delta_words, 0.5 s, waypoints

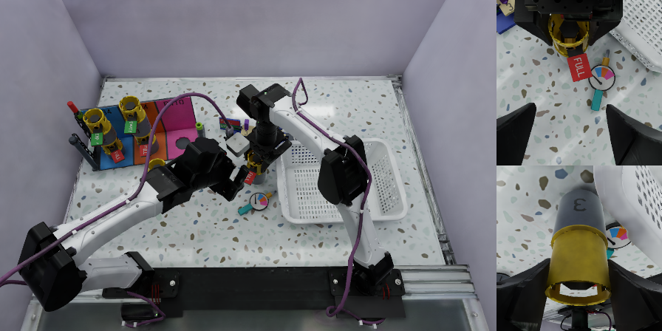R 27 863 494, 1 100 0, 72 -1 -70, 56. L -46 796 414, 55 62 56, 72 -1 -69, 79. Camera 967, 0 87 49, 100 0 0

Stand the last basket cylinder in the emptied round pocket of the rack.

R right 1 down 2 away 1 tipaway 1 open 28 L tipaway 0 open 1
